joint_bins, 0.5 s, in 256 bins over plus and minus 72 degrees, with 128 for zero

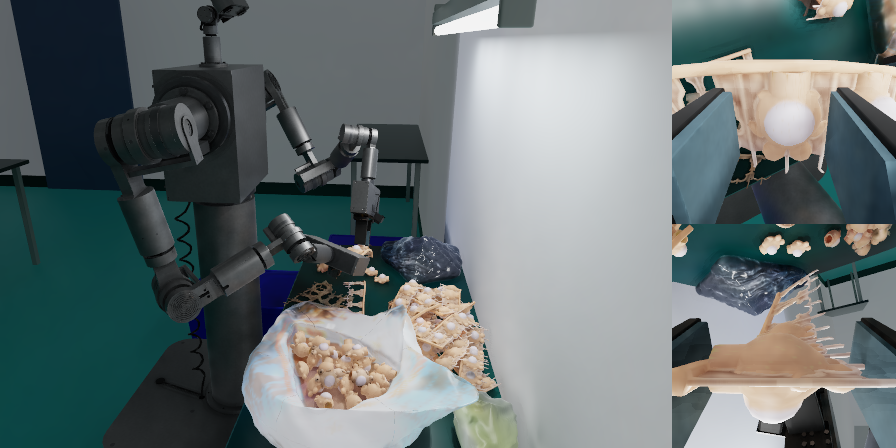R joints 102 -95 53 98 42 -55 -27, 327 -27 193, 27 87 -40, -91 37 20, 56. L joints -119 -102 144 -98 -34 102 -58, 356 59 204, -5 -42 -91, -18 -89 42, 35. Camera 418 -1214 715, -10 93 -34, 99 10 0

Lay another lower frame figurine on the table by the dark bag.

128 128 128 128 128 128 128 47 128 130 132 131 128 121 127 108
